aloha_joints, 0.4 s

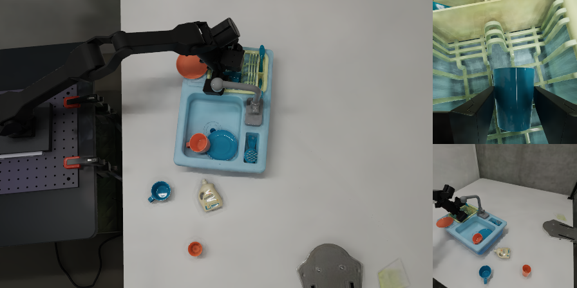R joints 17 160 132 -36 16 34, 597 137 86, 47 -14 -87, -34 -94 -4, 34. Camera 519 -348 1207, 1 24 -97, 100 -8 -1
[0.302, 2.796, 2.302, -0.636, 0.276, 0.598, 0.40]

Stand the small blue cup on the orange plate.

[0.306, 2.730, 2.267, -0.666, 0.278, 0.602, 0.36]
